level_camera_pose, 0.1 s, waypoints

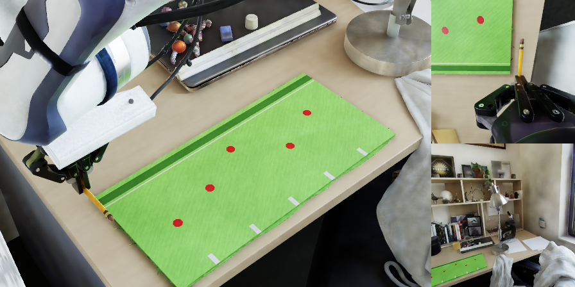R -198 647 560, 0 100 -1, -76 -1 -65, 7. Camera 701, -1 71 70, 100 1 0
R450662390500600499424499435007

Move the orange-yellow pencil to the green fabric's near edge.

R463659397501600500407501462000
